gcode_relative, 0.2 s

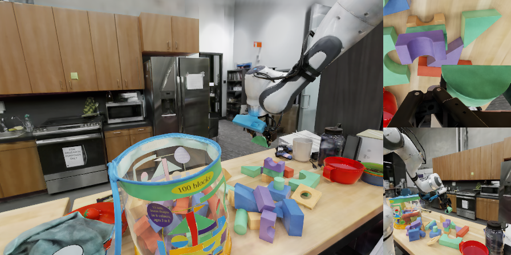R 508 -83 180, 12 -36 -92, 99 4 11, 68. Camera 20 620 461, 81 -54 -24, -56 -83 -4

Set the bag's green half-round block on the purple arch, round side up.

G91 G1 X-28.4 Y1.3 Z-4.1 A-8.7 B1.8 C0.4 S28.1
